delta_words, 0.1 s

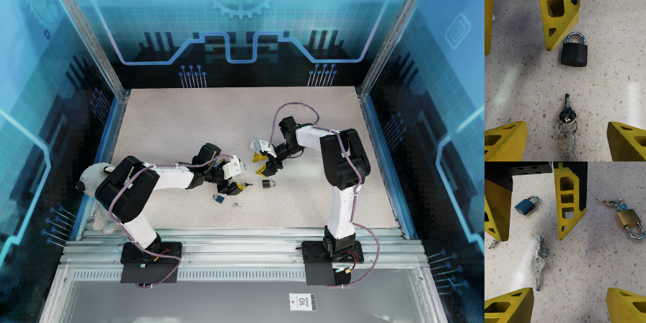R 50 882 495, -80 55 -22, -20 10 98, 49. L -15 894 441, 76 63 13, 18 -2 -98, 57. Camera 946, -1 86 51, 100 1 0

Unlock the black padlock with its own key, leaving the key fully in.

R right 21 up 11 near 14 tipaway 4 cw 2 tipleft 3 open 1 L right 2 down 3 away 2 tipaway 0 open 1
